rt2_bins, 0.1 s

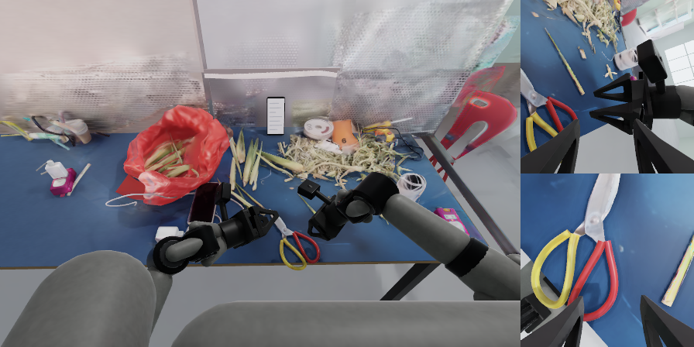R 443 -90 79, 20 33 -92, 76 -64 -7, 45. L 413 40 166, 56 -77 -30, -22 -49 84, 44. Base. Camera 64 60 680, 70 0 -72, 0 -100 0

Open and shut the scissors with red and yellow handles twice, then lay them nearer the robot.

0 128 127 128 127 127 128 128 128 128 128 128 128 128 128 128 128 128
